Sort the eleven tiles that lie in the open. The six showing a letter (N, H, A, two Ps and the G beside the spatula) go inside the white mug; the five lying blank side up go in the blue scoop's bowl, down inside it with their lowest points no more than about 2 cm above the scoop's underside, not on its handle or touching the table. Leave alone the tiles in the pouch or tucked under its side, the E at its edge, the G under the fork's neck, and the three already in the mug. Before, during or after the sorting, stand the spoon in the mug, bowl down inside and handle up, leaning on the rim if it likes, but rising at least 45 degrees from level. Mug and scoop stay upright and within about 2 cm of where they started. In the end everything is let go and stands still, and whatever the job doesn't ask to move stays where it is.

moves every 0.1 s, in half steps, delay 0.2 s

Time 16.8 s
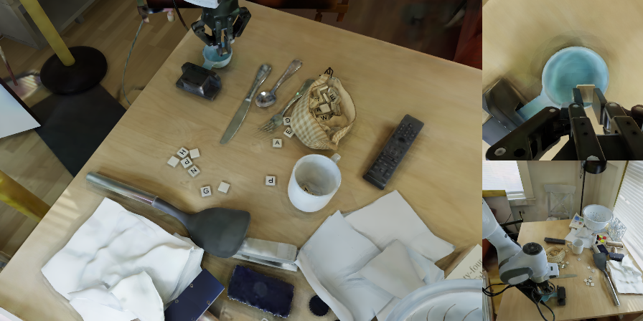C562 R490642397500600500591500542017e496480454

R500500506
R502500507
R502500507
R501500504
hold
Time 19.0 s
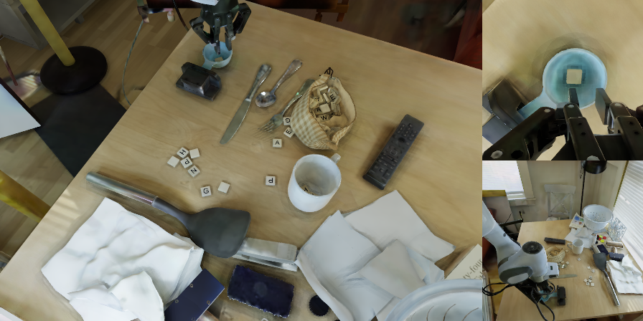C562 R490639398500600501590500543026e496479457

R484458403498486500500
R483488397500486500500
R487510420502490499500
R486524416502490499500
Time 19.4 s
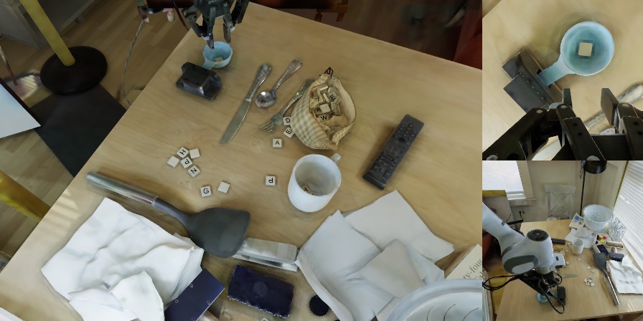C562 R489628388500600499588501547036e497476464

R484532409502490499500
R483534397502488499500
R487532414503490497500
R486534410503490497500
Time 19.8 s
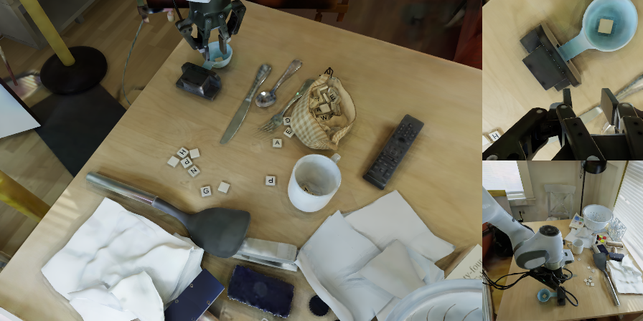C562 R487627378499600499586501550036e496478458

R487536404503488497500
R489534392503488497500
R496534412503490497500
R497536408503490497500
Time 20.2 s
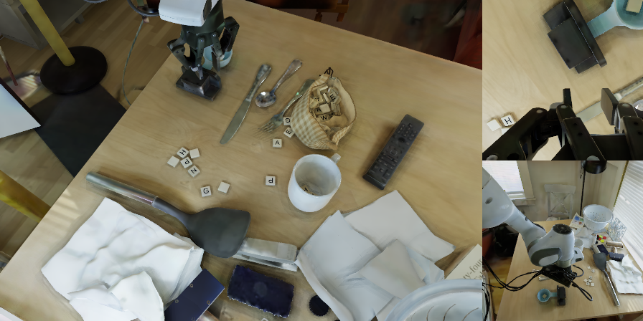C562 R484628367499600499584502554036e495482450

R496538404501488496500
R494538393501486496500
R498536413501490496500
R497538408503490495500
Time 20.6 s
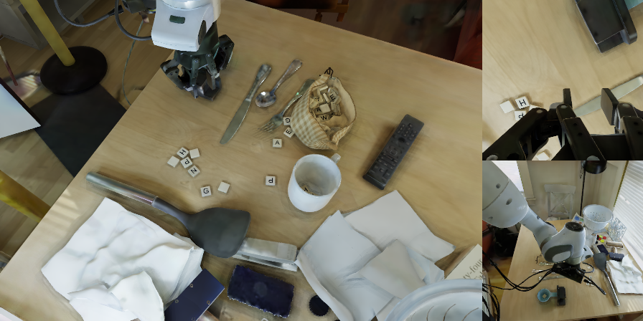C562 R482629355498600500582502557036e494487443

R496540404503488495500
R495540391501486494500
R498540411501488496500
R499550409501488496500
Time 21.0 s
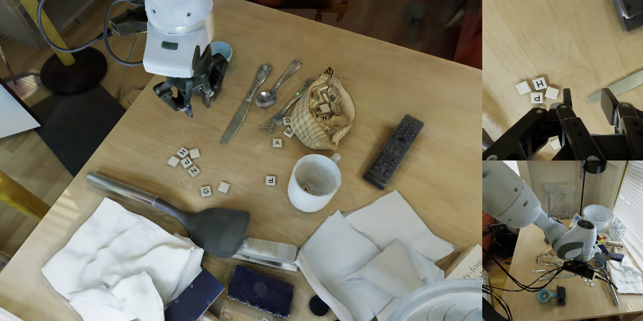C562 R480629344498600500580502560036e493492437

R499558407501488494500
R502558412501488494500
R502572420501488494500
R503580433501490494500
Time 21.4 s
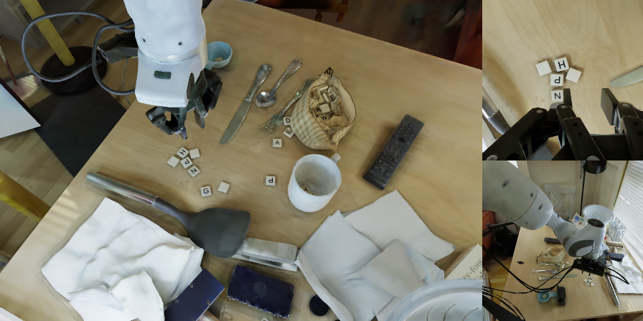C562 R478631333498600500577502564036e492499430

R507576448501492494500
R510576461501492494500
R512574470501494494500
R512564476501494494500
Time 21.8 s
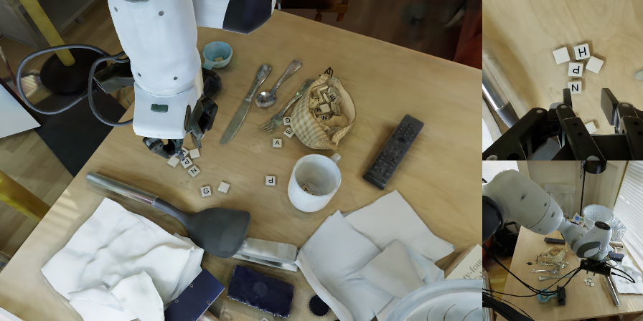C562 R476637326498600500575502566036e491506424

R513562481500494494500
R515558483500496494500
R514554485500496494500
R514554485500496494500
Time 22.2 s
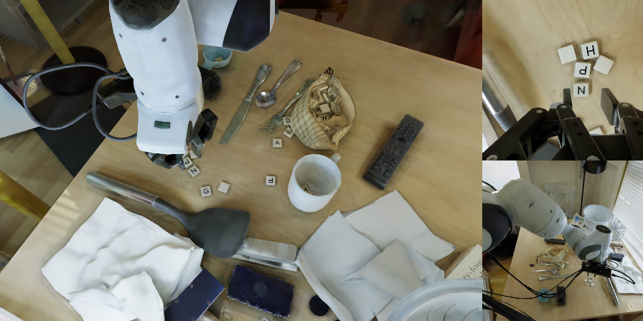C562 R476642324497600501574501567036e491511421

R514554485498496493500
R514550485498496493500
R514548485498496493500
R514548485497496495500
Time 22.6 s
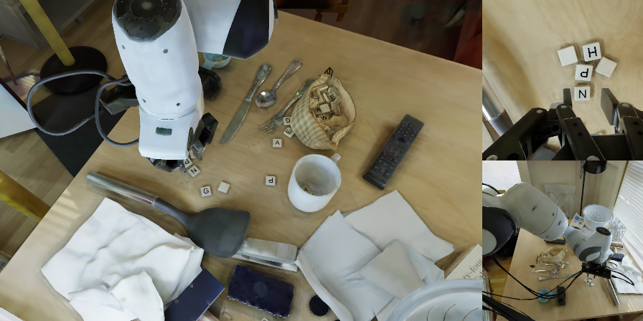C562 R476645324498600502574501567036e491512420

R517544484497496495500
R516540486495496495500
R517538484495496495500
R516536486495498495500
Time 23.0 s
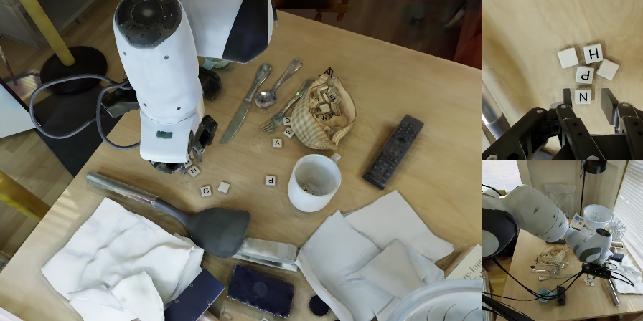C562 R476646324498600502574500567036e490514420

R516536486495498495500
R516536486495498495500
R514534487497498495500
R509524490
R502512492
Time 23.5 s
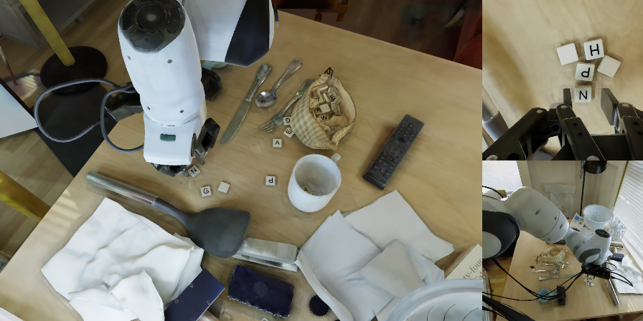C562 R477649323498600501574500568036e490515419

R499502496
R500500500
hold
hold
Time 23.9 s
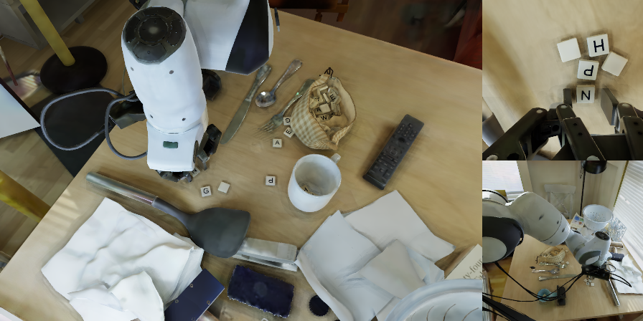C562 R478651322500600500573500568036e489517418

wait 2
R501498502
hold
R501498502500500500465
R501498502500500500465
R501498504500500500468
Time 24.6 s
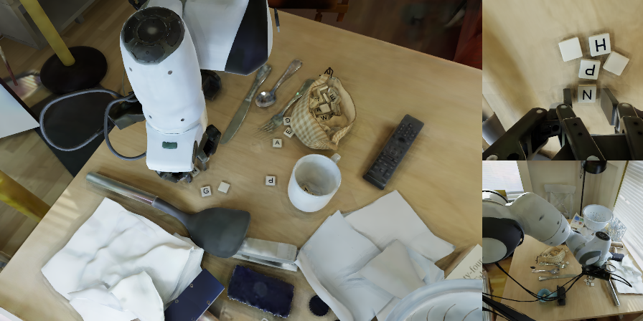C562 R478651322500600500573500568034e489517418

R502500507502500500477
R502500507502500500484
R502500507502500500484
R502500507502500500484
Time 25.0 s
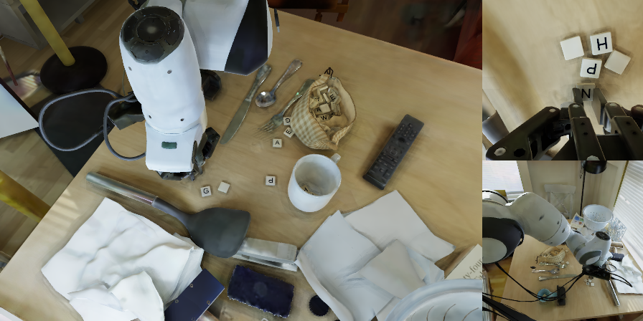C562 R478651322500600500573500568017e489517418

R502500507
R502500507
R502500507
R502500507
R502476507
R502452507
R502412507502504500490
R500372506500510500490
R516346502500516500490
R534334503500520500490
R562368499500522500490
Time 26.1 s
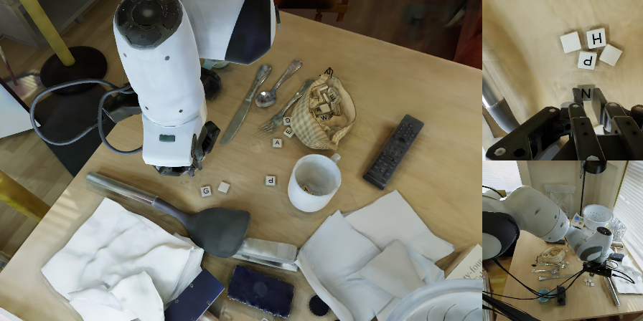C562 R478643321499600500573500568017e490513420

R583406497500520498490
R595442493500520498490
R571470496500518498490
R568478491500518498490
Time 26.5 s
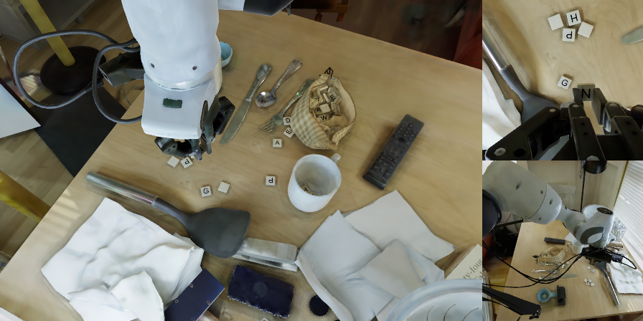C562 R486624319499600500578501563017e494504425

R568476486500518498490
R578472479500520498490
R566472478500516498490
R571472473500516498490
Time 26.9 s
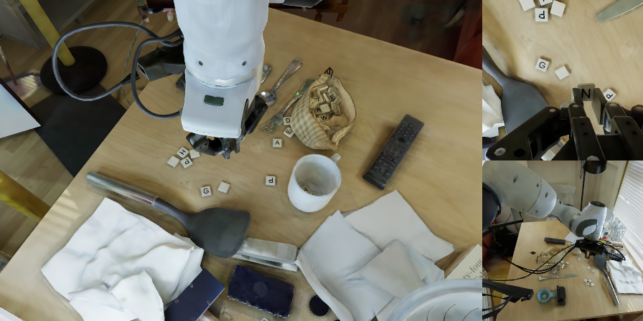C562 R498623318499600500581501559017e498504425

R574474469500518498490
R583476466499520498490
R568482468499518498490
R572486467500516498490
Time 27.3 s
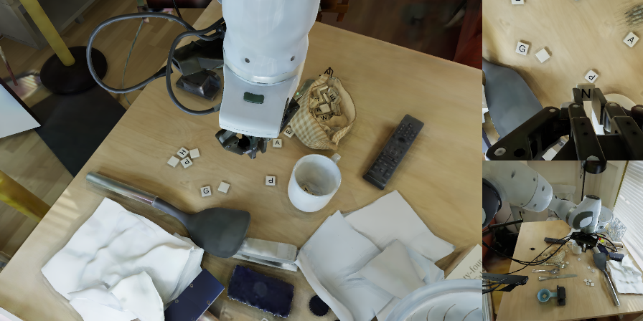C562 R509619317499600501584501555017e503504425

R577488466500518498490
R586486462500520498490
R569488466499516498490
R564512469499516498490
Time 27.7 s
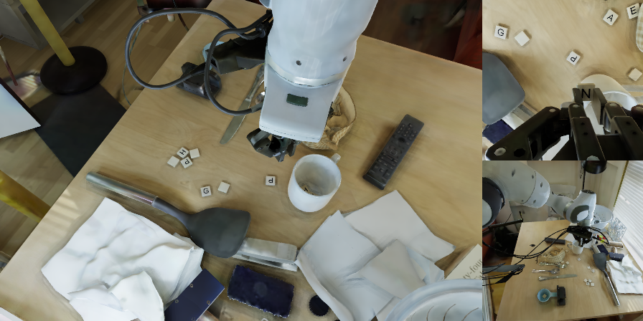C562 R520618314499600501586501550017e507506424

R557536471500518498490
R548546473500518498490
R535556476500516498490
R520554478499514498490
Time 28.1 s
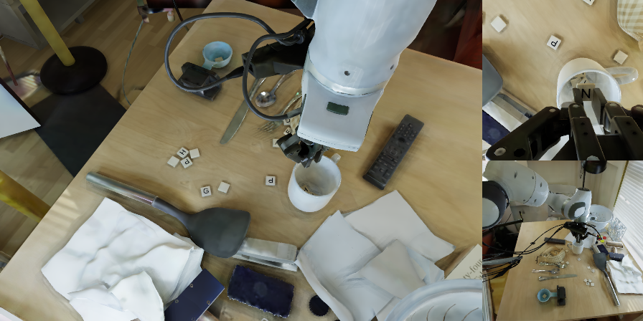C562 R530620313499600501589501546017e511510422

R510548478497512497490
R504530476495510497490
R502522476495510497490
R502516476495510497490
